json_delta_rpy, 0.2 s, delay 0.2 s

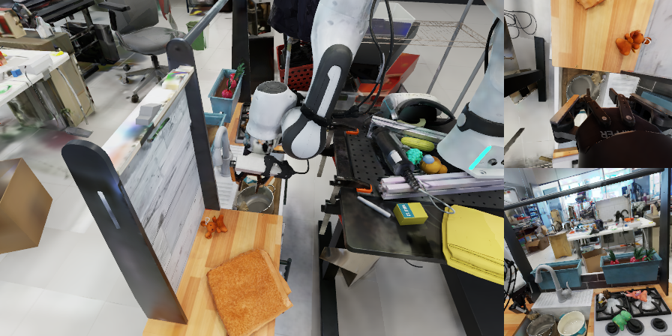R 596 109 170, 16 7 -98, 97 18 17, 50. Camera 477 712 826, 13 -72 -68, -98 -18 1

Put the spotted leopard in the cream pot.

{"arm": {"position": {"x": 0.1, "y": 0.4, "z": -0.1}, "rotation": {"roll": 0.2, "pitch": 0.1, "yaw": -0.4}}}
